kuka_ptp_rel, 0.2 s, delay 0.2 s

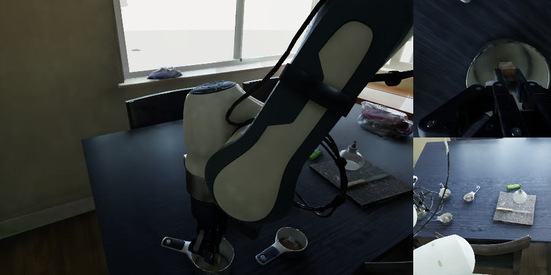R joints 33 44 1 -111 -3 155 2, 494 337 41, -1 0 -100, -56 83 0, 16. Camera 186 513 483, 79 -42 -45, -47 -88 0

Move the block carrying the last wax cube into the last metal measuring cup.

PTP_REL {A1 0.02, A2 0.75, A3 -0.03, A4 0.33, A5 -0.02, A6 0.41, A7 0.01}
GRIP(0.3)
